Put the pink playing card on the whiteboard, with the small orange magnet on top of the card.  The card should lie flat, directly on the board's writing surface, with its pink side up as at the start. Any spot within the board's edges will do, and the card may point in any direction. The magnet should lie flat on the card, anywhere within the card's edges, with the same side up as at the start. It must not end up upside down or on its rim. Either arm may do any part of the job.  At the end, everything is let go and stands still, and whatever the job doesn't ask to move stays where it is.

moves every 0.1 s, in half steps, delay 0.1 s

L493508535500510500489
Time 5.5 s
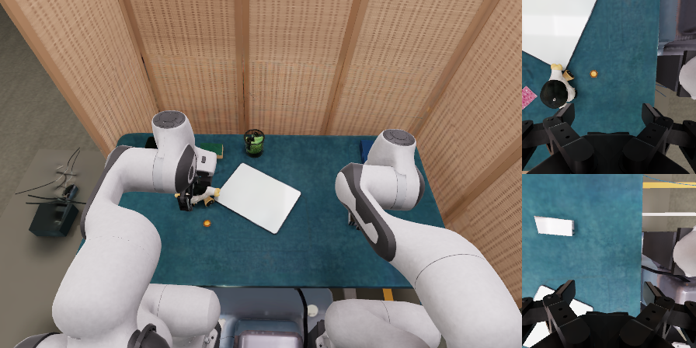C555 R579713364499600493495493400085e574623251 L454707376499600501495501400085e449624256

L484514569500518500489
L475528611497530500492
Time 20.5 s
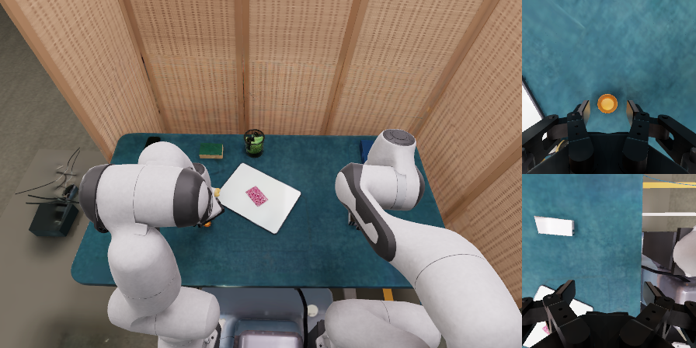C555 R579713364499600493495493400085e574623251 L456777389500600500421499439048e453622326

hold
hold
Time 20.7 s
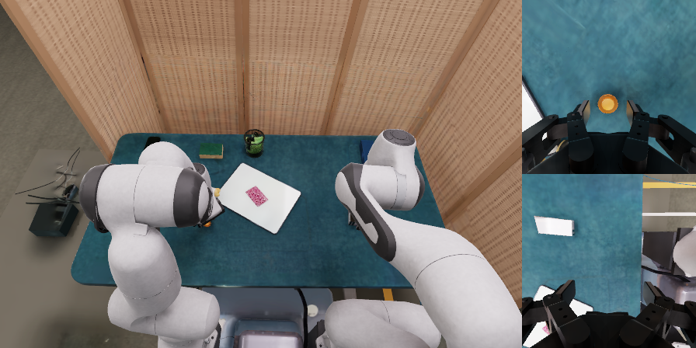C555 R579713364499600493495493400085e574623251 L456777389500600500421499439048e453622326

hold
L498512504
L496524505
L496528505
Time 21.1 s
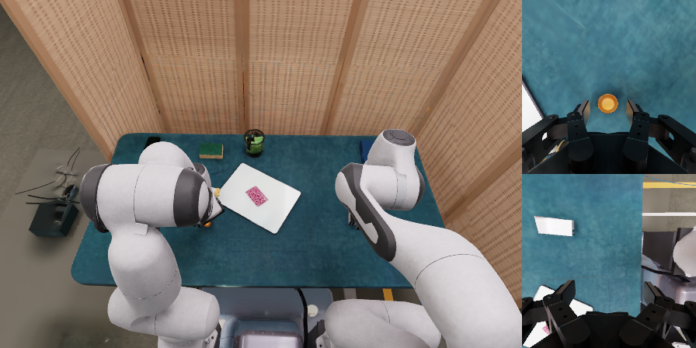C555 R579713364499600493495493400085e574623251 L456777390500600500421500439048e453622326

L498528504
L499520506
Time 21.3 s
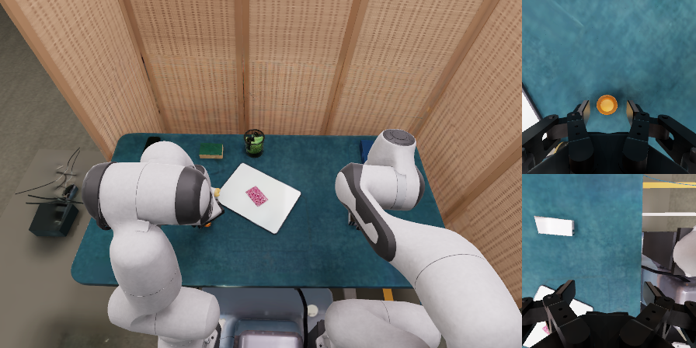C555 R579713364499600493495493400085e574623251 L456779389500600500421500439048e454623328

L502512509
L503506510
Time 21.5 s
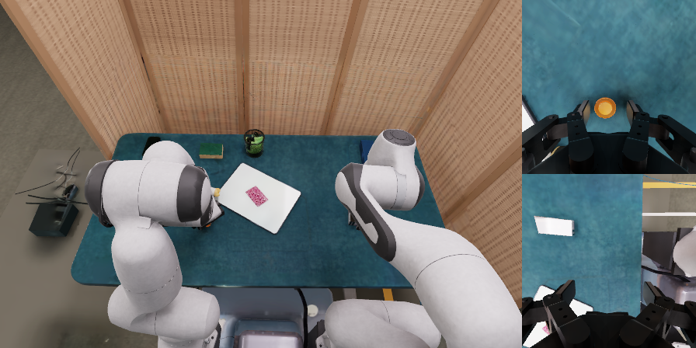C555 R579713364499600493495493400085e574623251 L455780389499600500421499438048e454624329

L503502510
L503500510
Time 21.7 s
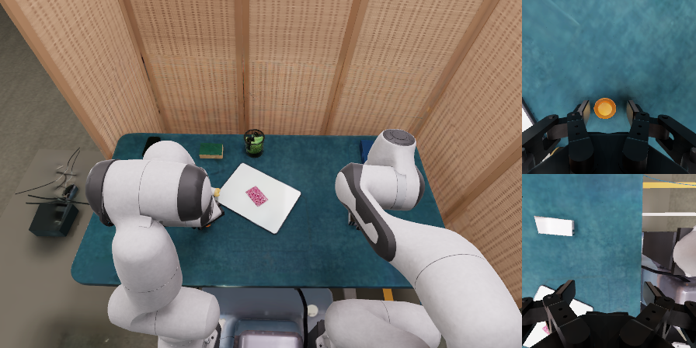C555 R579713364499600493495493400085e574623251 L455781389499600500421499438048e454624330

L503500510
L502500509500500500460
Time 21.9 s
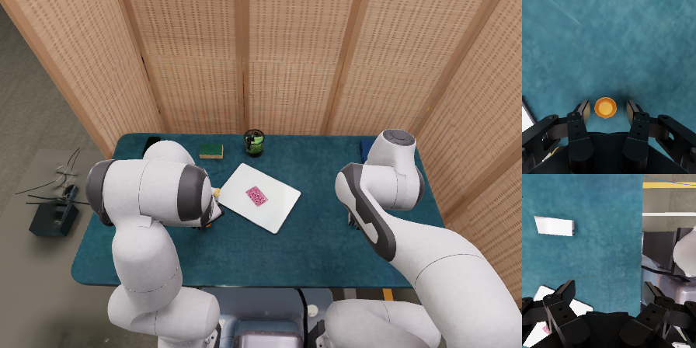C555 R579713364499600493495493400085e574623251 L455781389499600500421499439048e454624330

L501498504500500500460
L501498502499500498460
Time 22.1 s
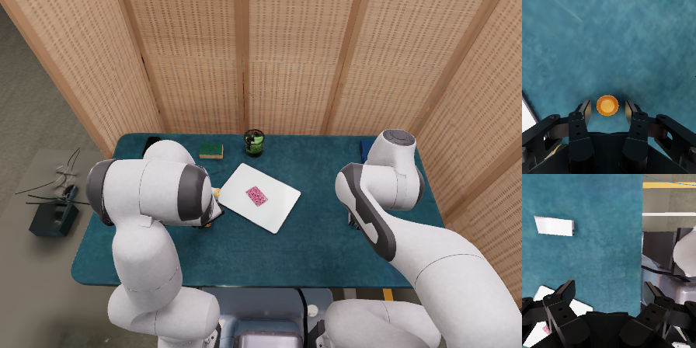C555 R579713364499600493495493400085e574623251 L455781390499600500421500439040e454624330

L502498499499500498465
L500500497499500498473
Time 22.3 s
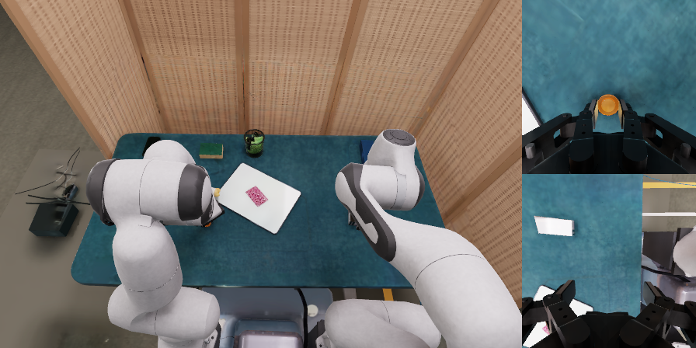C555 R579713364499600493495493400085e574623251 L456780391499600500421500439026e454624330

L499500496500500500473
L498488497500498500473
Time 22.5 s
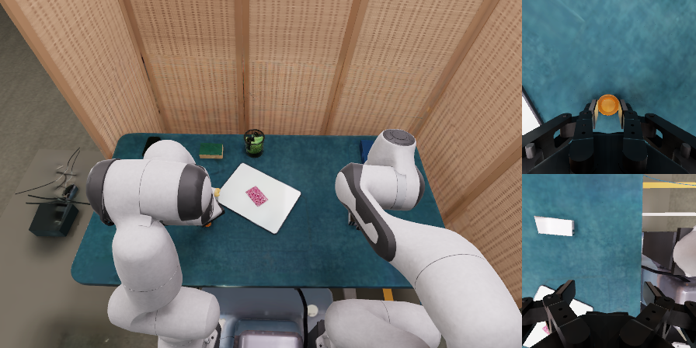C555 R579713364499600493495493400085e574623251 L456780391500600500421500439026e454624330

L498478497
L498462497
L498446497
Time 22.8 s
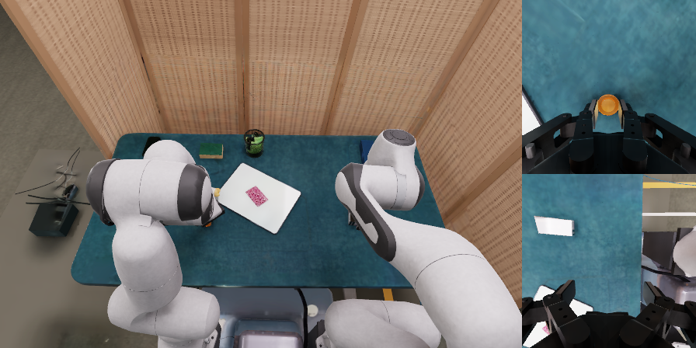C555 R579713364499600493495493400085e574623251 L456780391500600501421500439026e454624330

L498448494
L497458492
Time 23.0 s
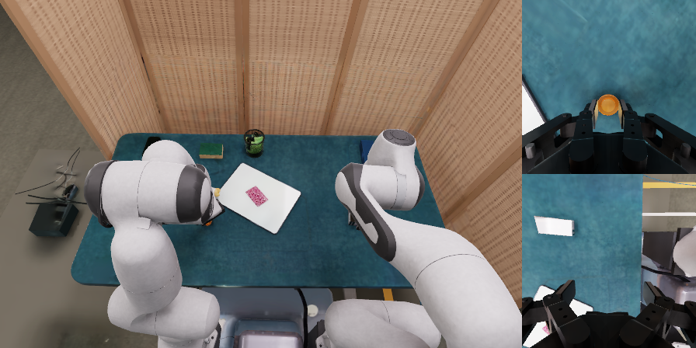C555 R579713364499600493495493400085e574623251 L456778391500600501421501439026e454623328

L494470489
L494480485
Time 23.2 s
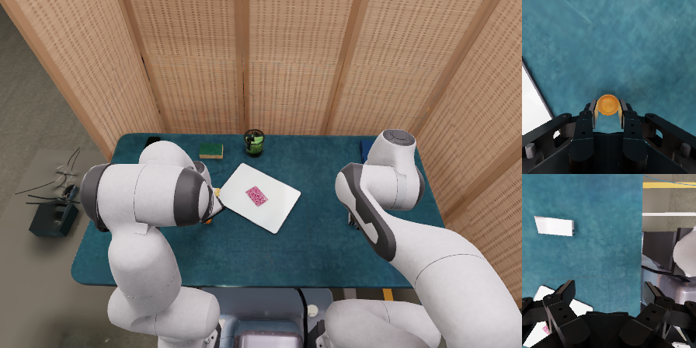C555 R579713364499600493495493400085e574623251 L456776392501600501421501439026e453622326

L492486483
L492488483
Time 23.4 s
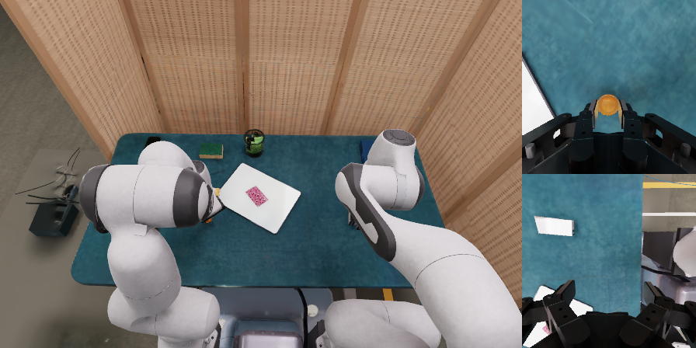C555 R579713364499600493495493400085e574623251 L456775392501600501421501439026e453622325

L494488485
L497488490
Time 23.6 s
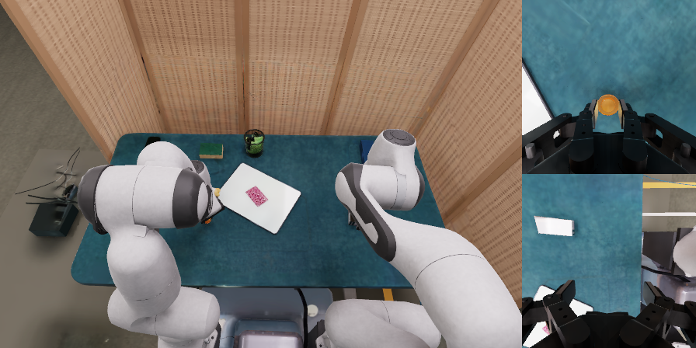C555 R579713364499600493495493400085e574623251 L456775391500600501421500439026e453621324

L500492493
L502496496
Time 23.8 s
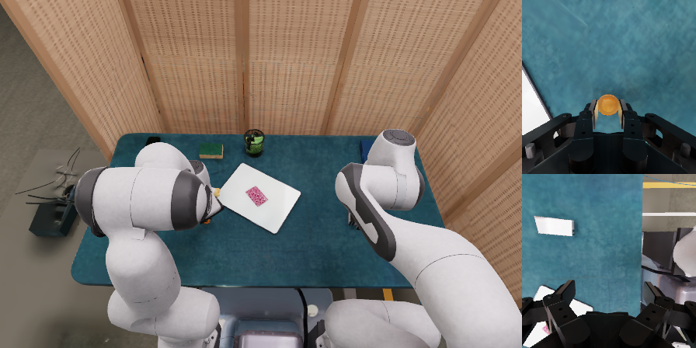C555 R579713364499600493495493400085e574623251 L455774390500600500421500438026e453621323

hold
hold
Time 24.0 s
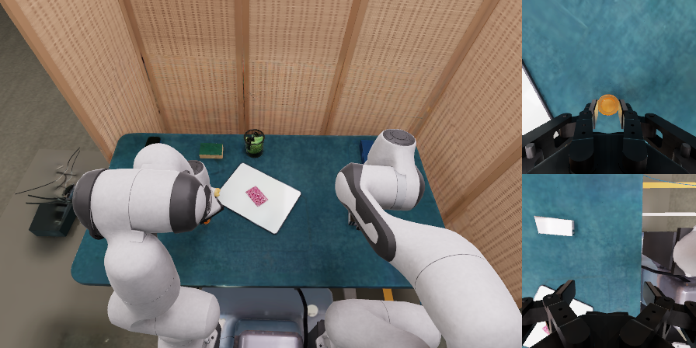C555 R579713364499600493495493400085e574623251 L455773390500600501422500438026e453620322

L501504502
L502504503
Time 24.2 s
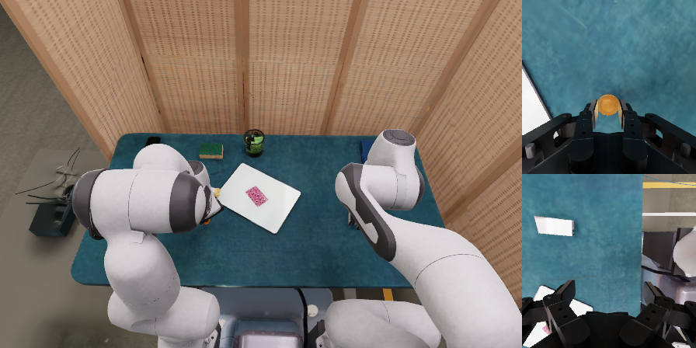C555 R579713364499600493495493400085e574623251 L456773390500600500422500438026e453620322

L502504503
L502504503
L502504503
L500504503
L500504503
L498504504
L500504503
L524494519
L549486536
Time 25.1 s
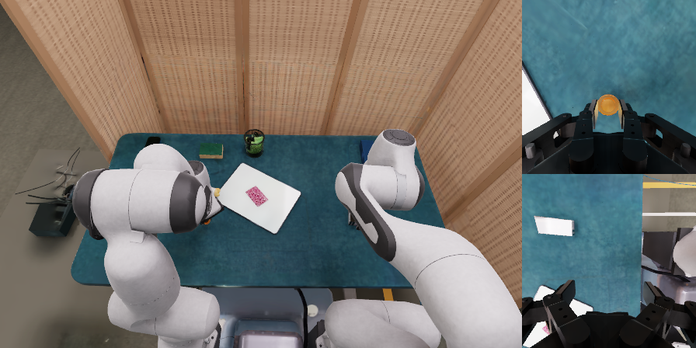C555 R579713364499600493495493400085e574623251 L456773390500600500422500438026e453620322

L582480556
L605478571
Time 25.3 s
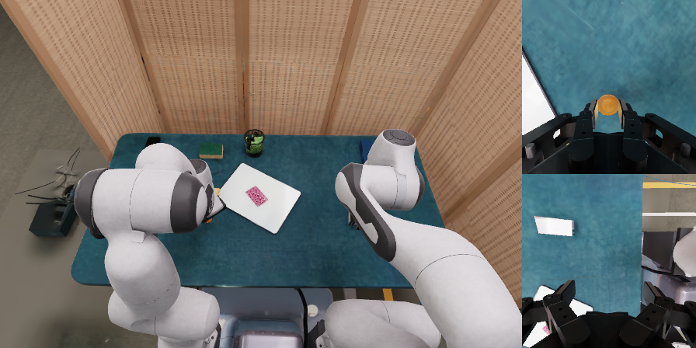C555 R579713364499600493495493400085e574623251 L459772392500600501422500438026e454620322

L621482579
L628490585
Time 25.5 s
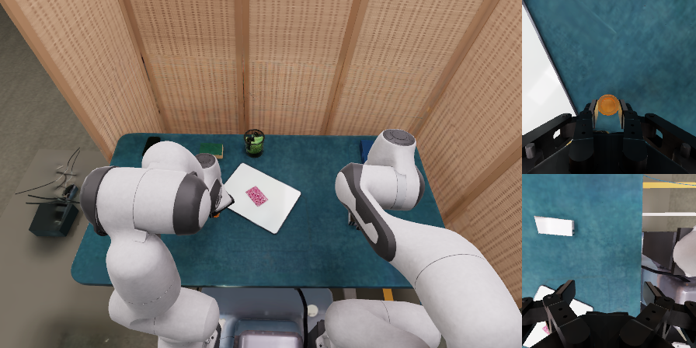C555 R579713364499600493495493400085e574623251 L467770397500600501422501438026e456621323

L626500586
L626508589
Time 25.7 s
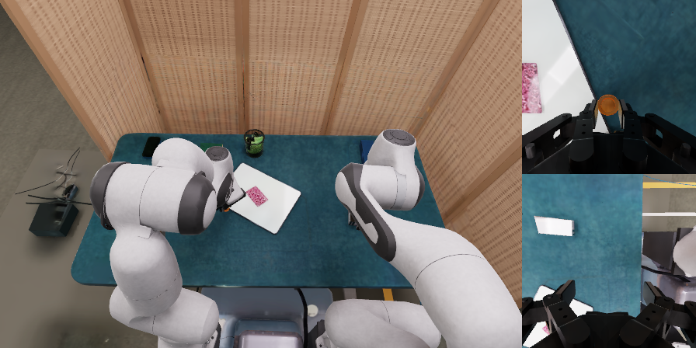C555 R579713364499600493495493400085e574623251 L476768402500600502421501438026e458622325

L620520588
L617528587
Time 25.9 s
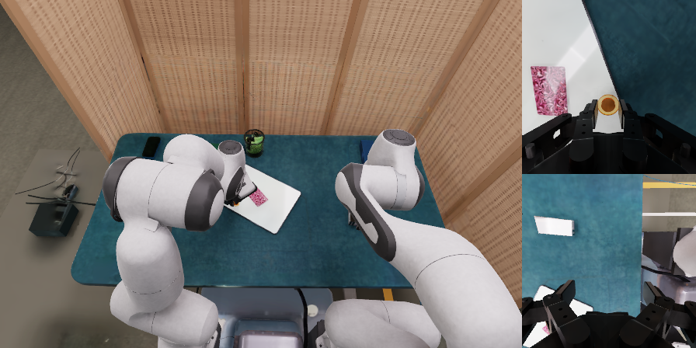C555 R579713364499600493495493400085e574623251 L486768408500600502421501438026e462624329

L600538575
L586546566
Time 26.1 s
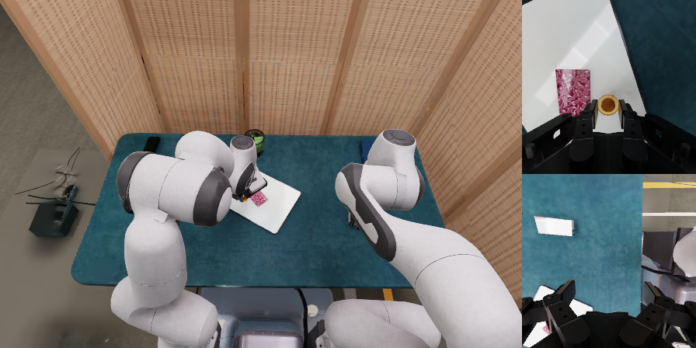C555 R579713364499600493495493400085e574623251 L494769414500600502421501438026e465627334

L559550549
L536548535
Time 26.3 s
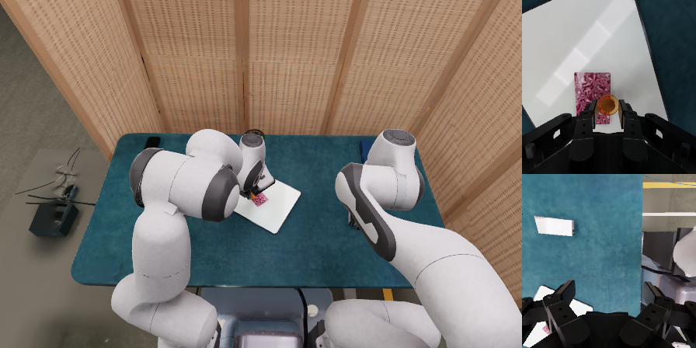C555 R579713364499600493495493400085e574623251 L501772418500600501421501438026e468631338

L517532522
L508516517
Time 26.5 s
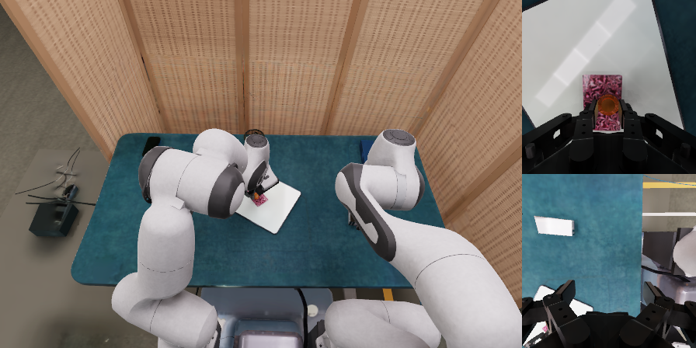C555 R579713364499600493495493400085e574623251 L503776419499600501421500438026e470634341

L505504514
L506496511
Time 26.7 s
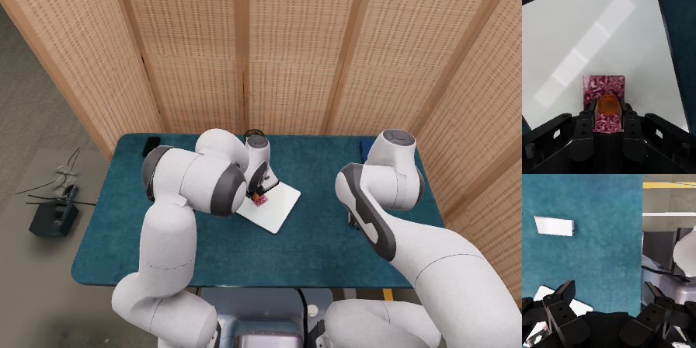C555 R579713364499600493495493400085e574623251 L503778420499600500421499438026e471635343

L504496509
L504496509
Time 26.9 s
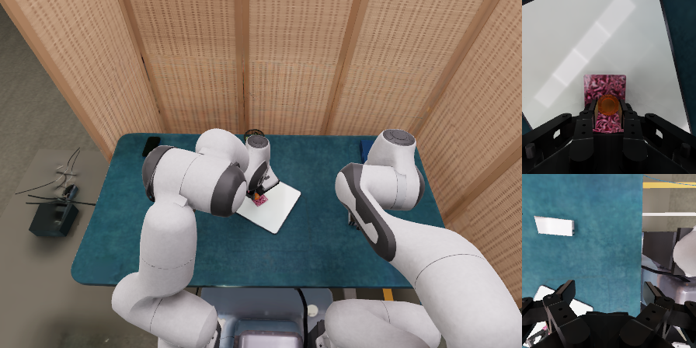C555 R579713364499600493495493400085e574623251 L504778420499600500421499438026e471635343

L503498508
L502500503
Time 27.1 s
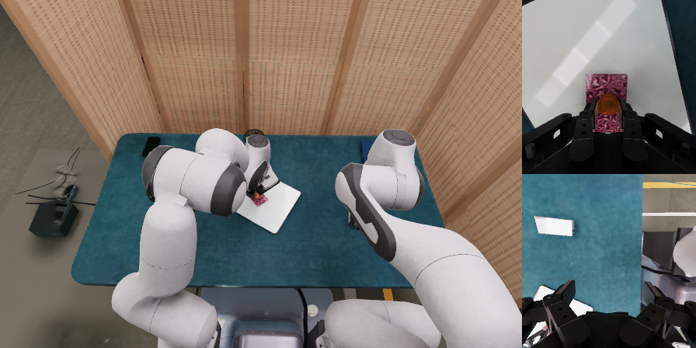C555 R579713364499600493495493400085e574623251 L504777421499600501422500438026e471635343

L501500502
hold
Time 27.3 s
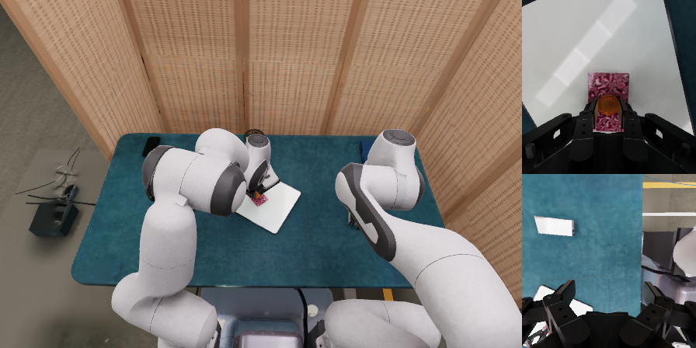C555 R579713364499600493495493400085e574623251 L504777421499600501422500438026e471636343

hold
hold
